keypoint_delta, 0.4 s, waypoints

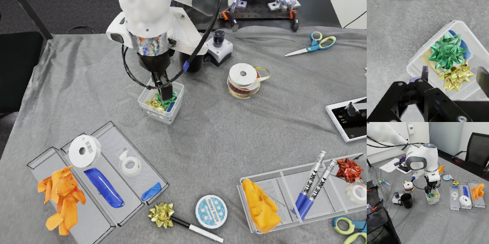R -71 517 369, 0 100 1, 38 1 -92, 68. Camera 634, -2 89 46, 100 2 0

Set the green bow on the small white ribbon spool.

R504552501501500497497500506
